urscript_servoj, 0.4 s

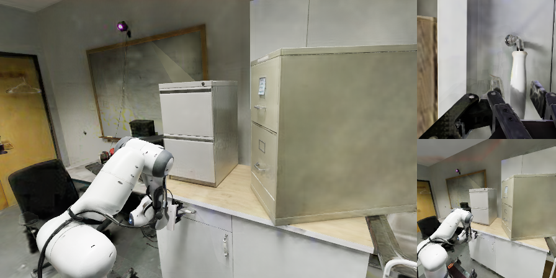R joints 1 49 26 -119 -143 110 58, 653 197 -82, 93 -20 -32, -33 -2 -94, 39. Camera -173 -551 640, 81 54 -24, 54 -84 -5
servoj([0.0218, 0.8513, 0.4491, -2.0723, -2.4952, 1.9144, 1.0209])
rq_move(141)

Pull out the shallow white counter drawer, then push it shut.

servoj([0.0120, 0.8656, 0.4421, -2.0510, -2.5300, 1.9548, 1.0225])
rq_move(255)
